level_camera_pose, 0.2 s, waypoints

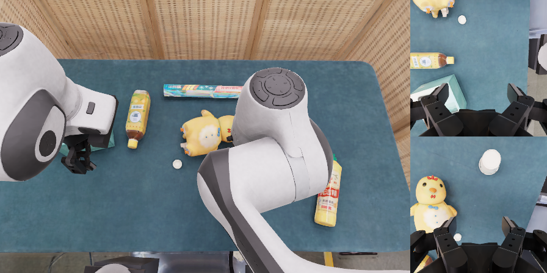R 98 611 189, 2 100 3, 24 2 -97, 67. L -238 554 196, -2 100 -2, -9 -2 -100, 85. Camera 867, 1 93 37, 100 -1 0
R524653297502600503524502403067 L440639299498600498491498400085

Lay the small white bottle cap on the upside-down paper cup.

R505664303501600499534499406060
